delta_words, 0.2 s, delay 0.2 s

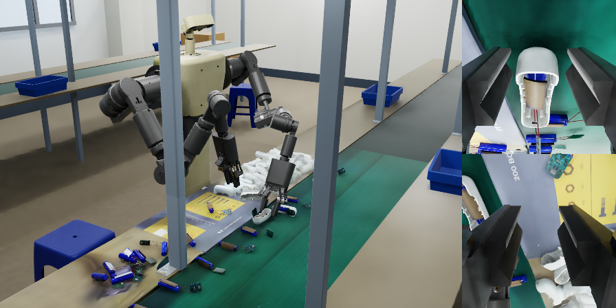R 7 714 1651, 18 97 16, -69 1 73, 26. L 144 834 1645, -30 86 -40, 81 1 -59, 40. Camera 854, 0 34 94, 100 0 0

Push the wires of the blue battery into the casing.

R right 0 close 1 L right 14 up 42 away 22 tipaway 0 open 2
